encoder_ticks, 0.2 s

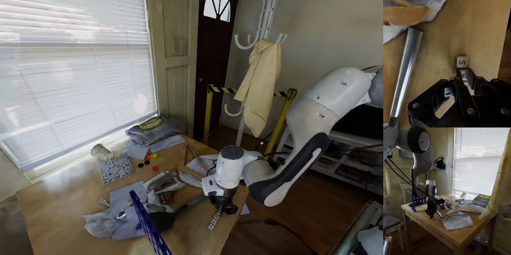R joints 20 37 24 -119 -29 149 -46, 401 409 15, -1 0 -100, -92 -38 1, 17. Camera 171 703 659, 73 -44 -52, -50 -87 3
2275,2465,2317,696,1714,3748,1520,17

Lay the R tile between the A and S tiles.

2275,2465,2317,696,1714,3748,1521,3
